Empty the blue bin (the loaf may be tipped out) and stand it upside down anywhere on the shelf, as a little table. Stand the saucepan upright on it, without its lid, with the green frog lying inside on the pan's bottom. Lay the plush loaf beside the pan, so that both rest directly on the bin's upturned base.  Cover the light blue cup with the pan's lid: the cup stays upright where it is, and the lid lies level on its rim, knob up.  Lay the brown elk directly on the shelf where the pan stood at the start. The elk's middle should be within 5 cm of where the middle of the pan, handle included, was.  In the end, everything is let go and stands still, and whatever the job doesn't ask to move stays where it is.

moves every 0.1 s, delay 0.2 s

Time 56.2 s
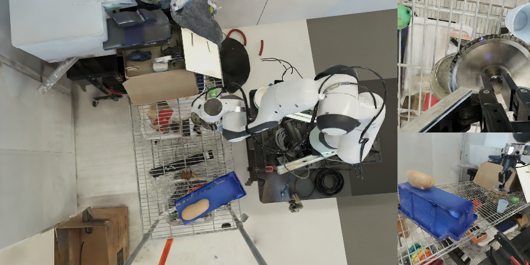C584 R513853299500600500529500404017e606715295

hold
hold
hold
hold
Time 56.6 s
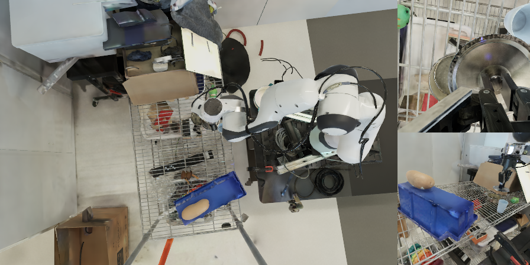C584 R513853299500600500530500405017e606714295

hold
R512502494
R525505487
R526504487
R531505484
R530504483
R529504484500502503490
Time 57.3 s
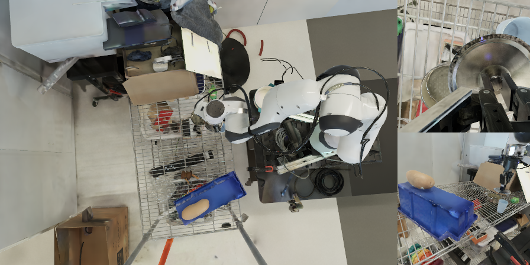C584 R519854297503600500531499405017e608713295

R525507486501502503490
R519509488501502503490
R514510491501502503490
R509510492501502504490
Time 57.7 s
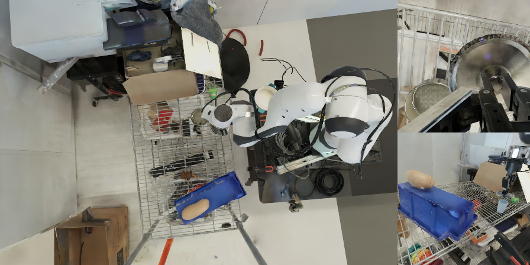C584 R527856293503600499532498405017e610711293

R504510495501502504490
R501510497501502504490
R499511499502502503490
R498512500502501503490
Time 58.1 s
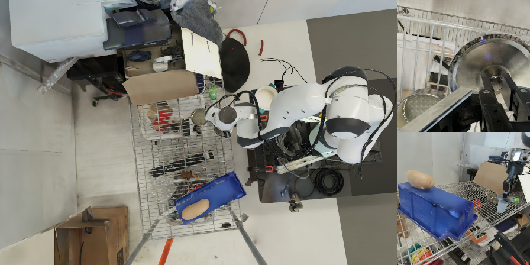C584 R530859291503600499531498405017e611710293

R497514500502501503490
R496514500502501503490
R495512500502501503490
R495510500502501503490
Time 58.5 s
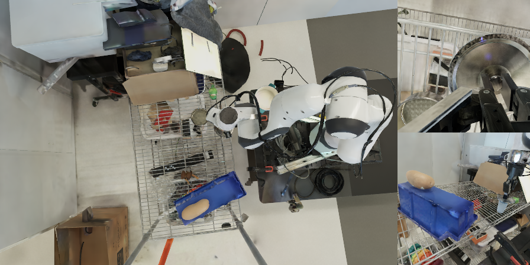C584 R531860291503600499531498405017e610710293

R495508500501501503490
R494508500501501503490
R494507500501501503490
R496507500501501503490
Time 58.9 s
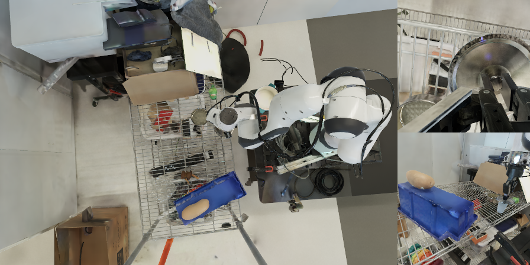C584 R531861291503600499531498405017e610711293

R498505500
R499503500
hold
hold
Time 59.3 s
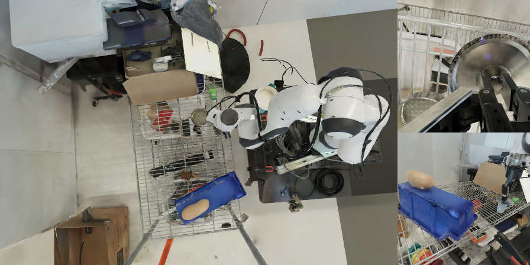C584 R530863291500600500530499405017e608712293

hold
hold
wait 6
R501498500501500500523
R501498500501500500523
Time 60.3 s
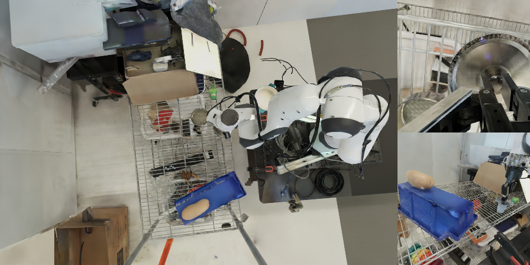C584 R530863291500600500530500405017e608712293

R500481504501497500523
R500465507501495500514
R499466517501488500531
R501472525501481500526
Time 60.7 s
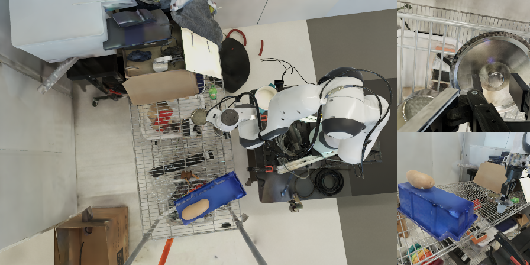C584 R529861291499600500531501405037e609711293

R503486531500476499523
R503499533500474499513
R502506532500473499500
R498509532500472499500
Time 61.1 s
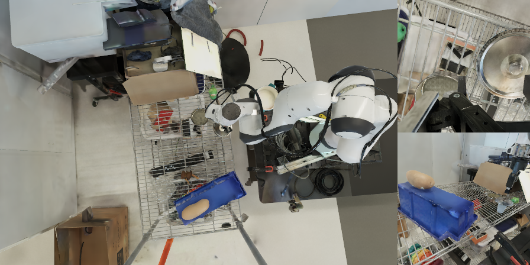C584 R527853299496600503546505412064e614708293

R494510530500472500500
R490512531499472501500
R486513531499472502500
R485513532499472503500
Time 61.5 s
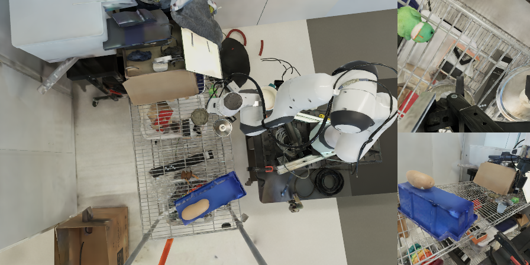C584 R529853310496600505568506427065e615708297

R484514532499472503500
R483514532499471503500
R483513532499471503500
R482513533499472503500
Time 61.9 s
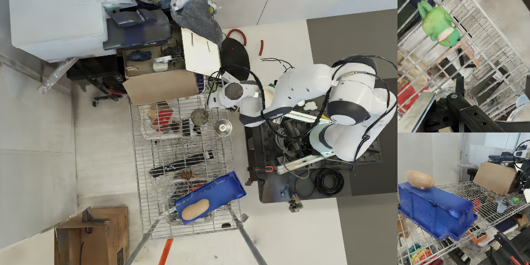C584 R527855321493600505585509447065e615711303

R483513531499473503500
R483512527498476503500
R484511522498480503500
R485510513498486502500
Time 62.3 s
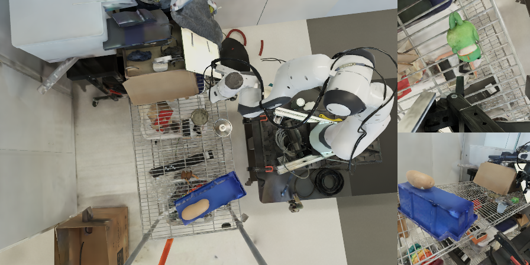C584 R526857331490599505595510472065e615714310

R486509510498488502500
R487508508498489502500
R488507508498489502500
R489507509498490502500
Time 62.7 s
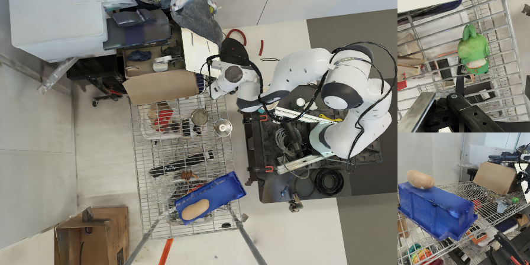C584 R524858336489599504598512485065e615716314

R489507510498491502500
R490508509497491502500
R490508508497492502500
R490507506497494501500
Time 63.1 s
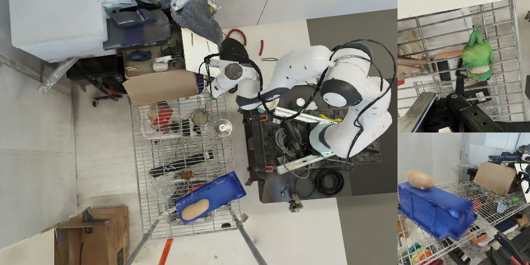C584 R523859339488599503599512494065e616718317

R491506503497496501500
R491506501498497501500
R492505499498497501500
R493505499498498501500
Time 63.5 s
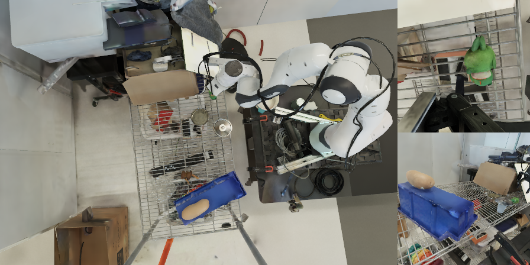C584 R523859341487599502599513498065e616719319

R493505499497498501500
R494505500
R496504501
R498503501
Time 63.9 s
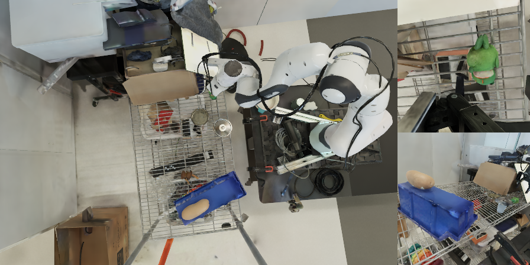C584 R522860341486599501599514500065e616720319

hold
hold
R501498498
R502498499
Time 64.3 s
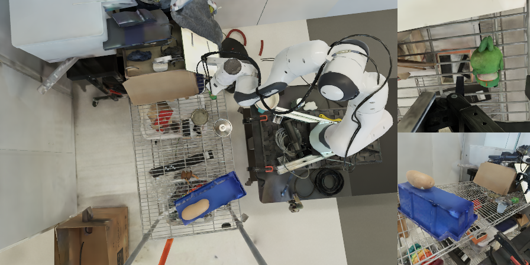C584 R520861341485599500599515500065e616721322

R503498499
R503498500
R502498500
R502498500
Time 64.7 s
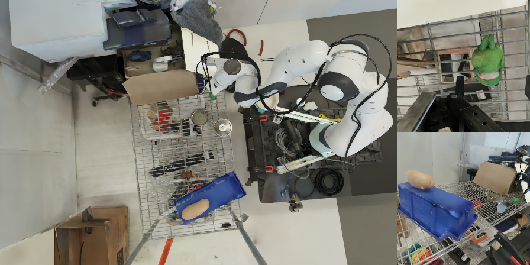C584 R520861341486599499599514500065e616721322

R502498500
R501498500
R499513501501498499500
R498528502501496499500
R497528502501496500500
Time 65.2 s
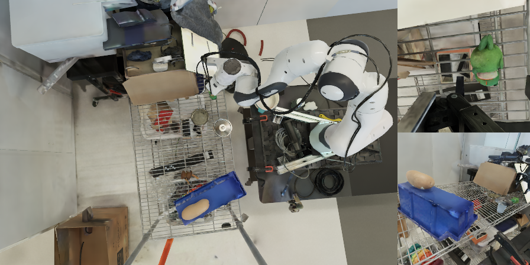C584 R520861341486599499599514500065e615722322

R494536503501496500500
R491539504501496501500
R489539505501496502500
R487537504501497503500
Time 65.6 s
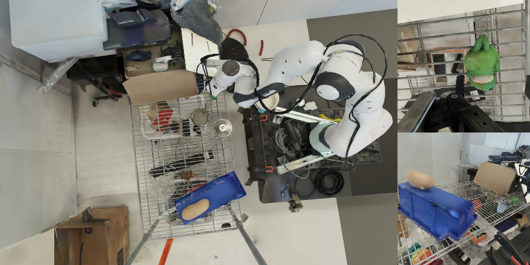C584 R522867340489599499599511502065e613724323

R487535504501498504500
R487534503502498504500
R489526503502498503500
R490519502502499503500
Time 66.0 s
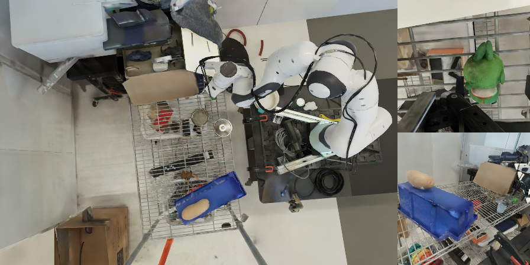C584 R521875341489599498599511504065e610730325

R491512503502499503500
R492509503502499503500
R493508503502499503460
R494508503502500503460
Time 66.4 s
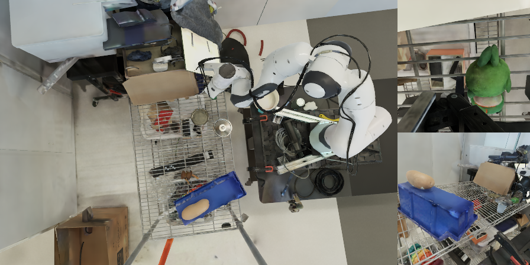C584 R520878341489599498599511505065e608733326

R495508501501500503460
R496507500500501502460
R499491498500501501460
R501474496500501500460
